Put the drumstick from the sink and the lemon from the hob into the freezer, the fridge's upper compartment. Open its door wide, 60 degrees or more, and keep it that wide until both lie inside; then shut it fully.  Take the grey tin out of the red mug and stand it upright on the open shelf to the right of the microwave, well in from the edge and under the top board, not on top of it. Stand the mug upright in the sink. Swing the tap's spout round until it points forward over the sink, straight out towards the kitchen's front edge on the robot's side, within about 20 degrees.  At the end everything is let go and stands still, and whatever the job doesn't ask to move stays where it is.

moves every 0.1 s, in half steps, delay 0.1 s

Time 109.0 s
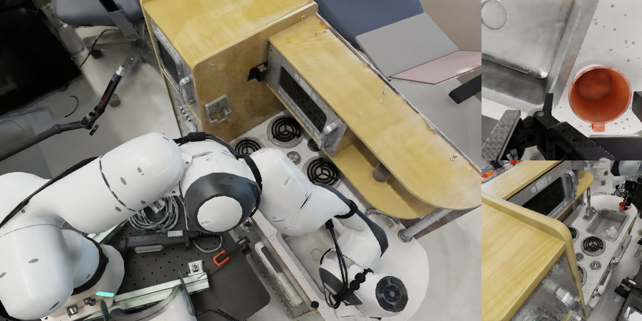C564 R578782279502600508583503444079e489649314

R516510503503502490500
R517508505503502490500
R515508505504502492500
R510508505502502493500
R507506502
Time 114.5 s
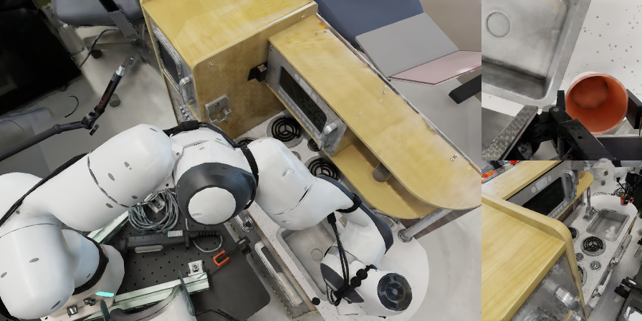C564 R580772280506599509582500442058e487641315

R467502569500508500490
R457500583500510500490
R445498590500512500490
R439496592501514502490
R442494582503514501490
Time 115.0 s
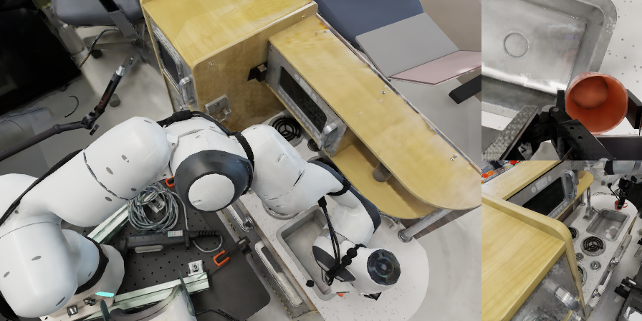C564 R576776295506600507579499438058e484640322

R443498578504514499490
R442504576504514499490
R445506571504514499490
R447520566504514499490
R450530562504514499490
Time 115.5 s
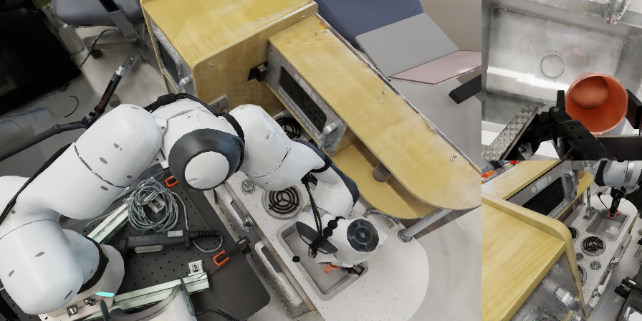C564 R569779308507600507575499434058e480639329

R459548545504512499490
R468560529502508499490
R477550508500506500490
R489550500
R501546497
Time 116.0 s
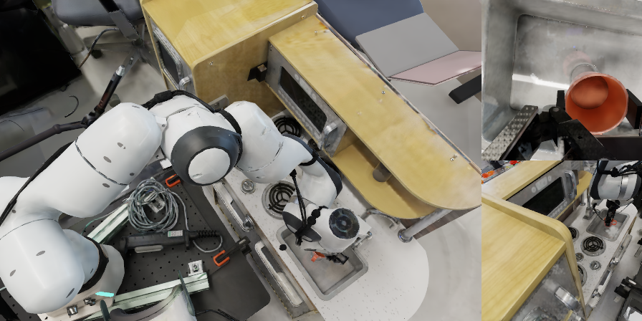C564 R563788316506600507572501431058e479642332

R506546500
R506536500
R508532497503504497490
R508528497503504497490
R508526499503504497490
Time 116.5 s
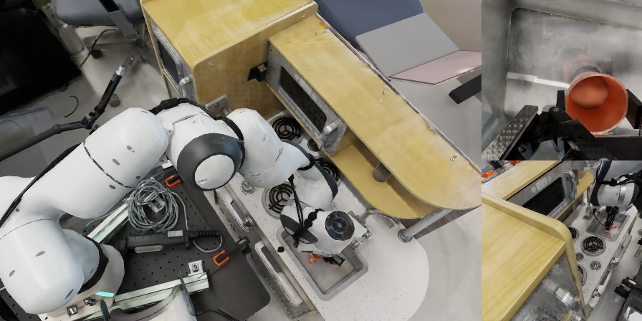C564 R562795316506600506572500430058e480648332

R506524500
R506520500
R504520501
R504520499
R504518499
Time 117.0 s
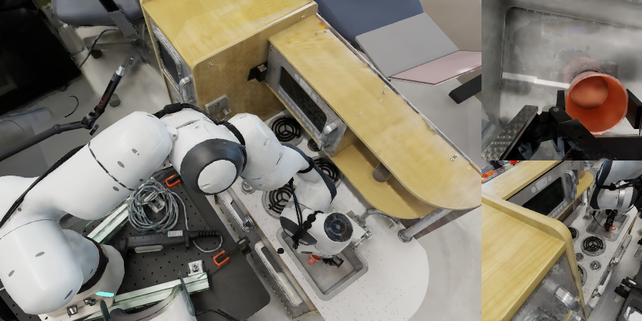C564 R562798316506600506572500430058e480651331

R504512499
R506508498
R504504501
R504502499
hold
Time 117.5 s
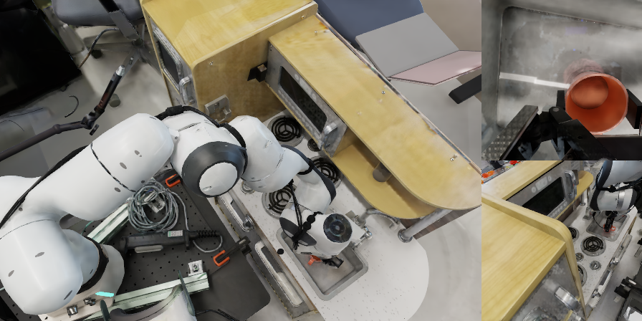C564 R563800316506600506571500430058e481653331

hold
hold
hold
hold
hold
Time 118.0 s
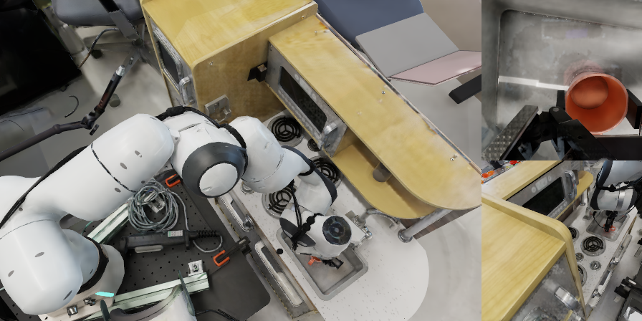C564 R563800316507599507570500429058e481653331

hold
R500502500500498500520
R500500500500498500520
R500500500500500500520
R500498500500500500514
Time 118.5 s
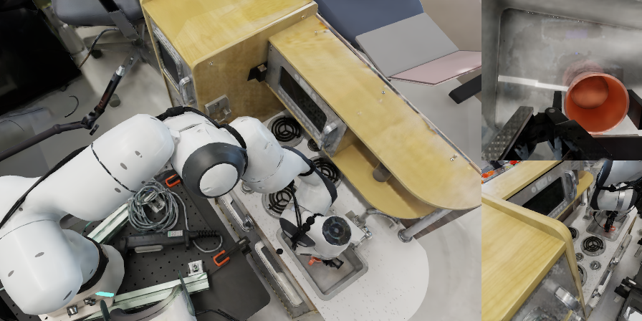C564 R563800316507599507571500430068e481653331

R501496502502500499505
R501494502
R501476502
R501458502
R499430504504502499500
